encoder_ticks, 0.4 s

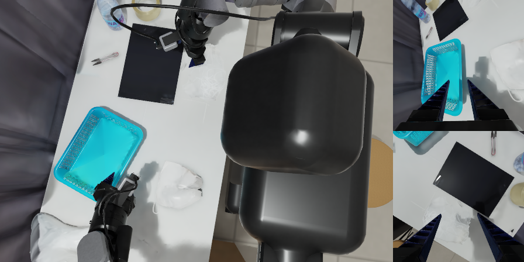R joints 9 -51 -9 -131 -56 87 -98, 269 -327 122, 28 18 -94, 52 -85 0, 89. L joints -89 63 -117 -91 -5 -21 53, 409 104 117, 12 -67 -74, -85 31 -42, 47. Camera 173 74 1059, 2 -16 -99, -99 -14 0
2147,1465,1948,560,1409,3037,933,89,1036,2762,718,1016,1996,1814,2649,47

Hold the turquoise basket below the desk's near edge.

2147,1465,1948,560,1409,3037,933,89,1103,2779,771,1124,1933,1718,2652,49
